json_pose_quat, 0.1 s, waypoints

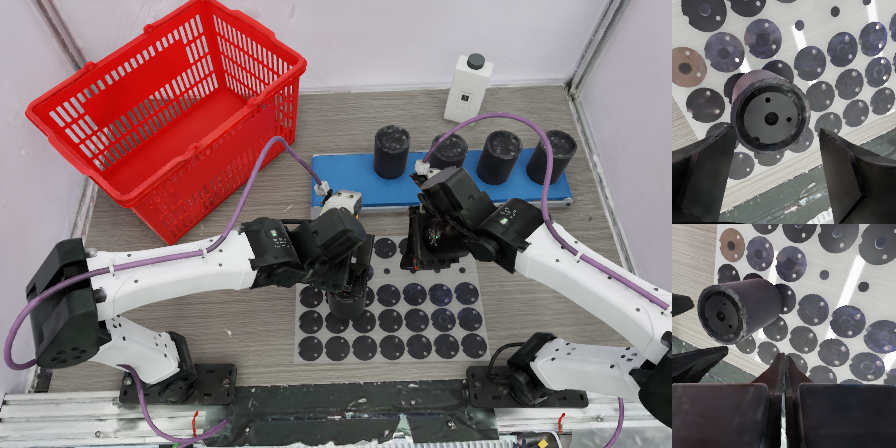R 177 -95 156, 35 46 -82, 26 -89 -38, 0. L 157 12 136, 45 -36 -82, -32 -92 23, 66. Camera -201 4 945, 50 3 -87, 1 -100 -2
{"right": {"position": [0.177, -0.095, 0.156], "rotation": [0.221, -0.949, -0.089, -0.207], "gripper": 0.000}, "left": {"position": [0.157, 0.012, 0.136], "rotation": [0.158, 0.945, -0.125, 0.258], "gripper": 0.066}}

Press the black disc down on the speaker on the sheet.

{"right": {"position": [0.188, -0.175, 0.166], "rotation": [0.053, -0.965, -0.162, -0.202]}, "left": {"position": [0.162, 0.008, 0.136], "rotation": [0.054, 0.928, -0.162, 0.332], "gripper": 0.087}}
